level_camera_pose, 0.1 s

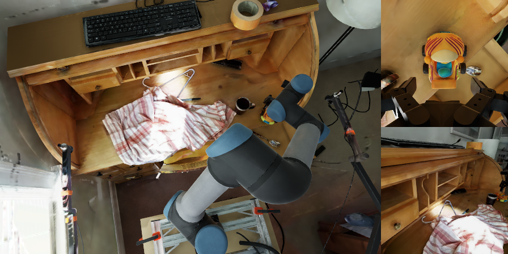R 424 986 430, 2 100 5, 86 1 -51, 85. Camera 1260, 0 94 33, 100 0 0
R606747357502600505586501449085

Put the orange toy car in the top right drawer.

R606753357502600504586501449085
